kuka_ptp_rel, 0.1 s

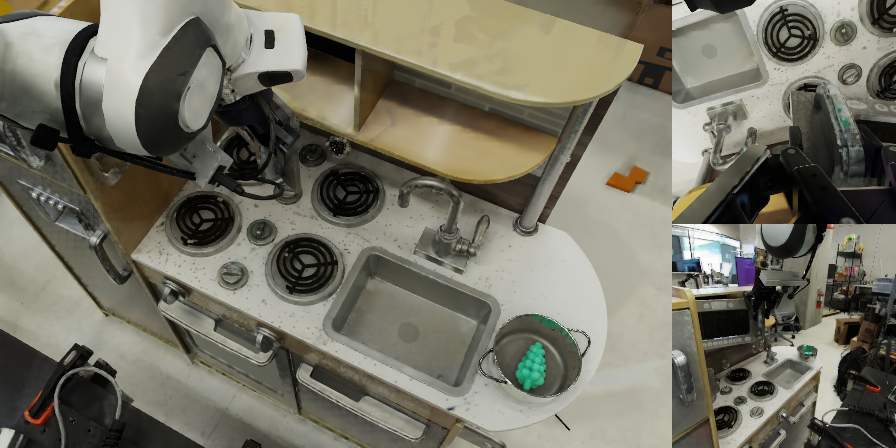R joints 6 19 -3 -119 -10 153 24, 655 28 345, 26 -7 -96, 23 97 -1, 40. Camera 282 -281 950, 45 26 -86, 50 -87 0

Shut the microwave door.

PTP_REL {A1 -1.53, A2 2.22, A3 1.13, A4 3.05, A5 0.64, A6 0.59, A7 -3.64}
GRIP(39.3)
